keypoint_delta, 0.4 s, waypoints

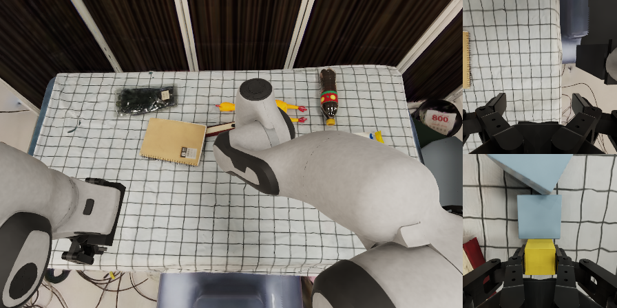R 44 783 330, 0 100 -1, 0 -1 -100, 31. L -258 532 63, -2 100 -3, -7 -3 -100, 85. Camera 834, -1 93 38, 100 2 0

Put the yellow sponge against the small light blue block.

R503526500501500521501501481
